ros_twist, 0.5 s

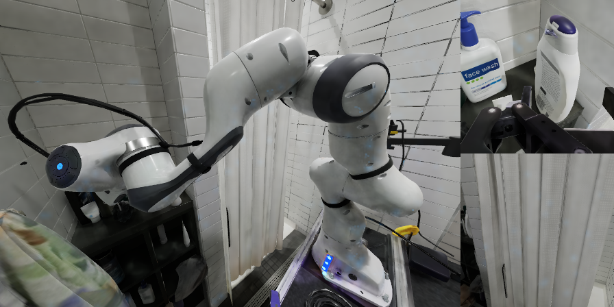R 549 371 320, 64 -58 -50, -67 -75 1, 78. Camera -9 530 575, 67 -67 -33, -71 -70 -4

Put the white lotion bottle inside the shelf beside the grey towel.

twist: {linear: {x: 0.030, y: -0.080, z: -0.063}, angular: {x: 0.00, y: 0.00, z: 0.57}}
gripper: {position: 0.071}
